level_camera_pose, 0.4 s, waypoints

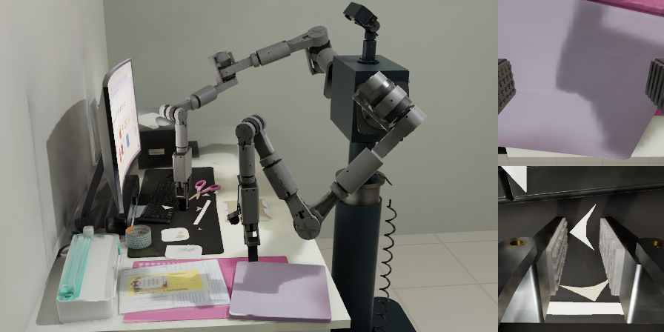R -227 833 1886, -1 100 0, 16 0 99, 23. L 5 728 1348, 4 100 1, -12 0 99, 81. Camera 851, 0 34 94, 100 0 0
R443708721499600500516500599023 L501682587504600501488500599081

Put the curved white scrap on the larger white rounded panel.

R443708721499600500516500599017
